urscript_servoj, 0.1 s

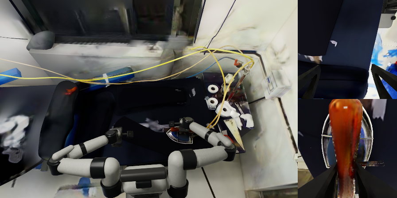R joints -48 71 -67 -115 -3 39 -59, 362 -286 119, -7 0 -100, 99 -12 -7, 32. L joints -54 73 -75 -141 -6 58 -57, 299 182 179, -2 0 -100, -100 -1 2, 89. Camera -97 -33 1386, 51 -1 -86, -7 -100 -2
servoj([-0.8315, 1.2367, -1.1675, -2.0045, -0.0605, 0.6883, -1.0266]) # right
rq_move(166) # right
servoj([-0.9416, 1.2694, -1.3066, -2.4571, -0.0994, 1.0162, -0.9999]) # left
rq_move(1) # left

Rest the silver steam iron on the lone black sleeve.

servoj([-0.8709, 1.2109, -1.1892, -2.0695, -0.0893, 0.7121, -1.0200]) # right
rq_move(255) # right
rq_move(2) # left
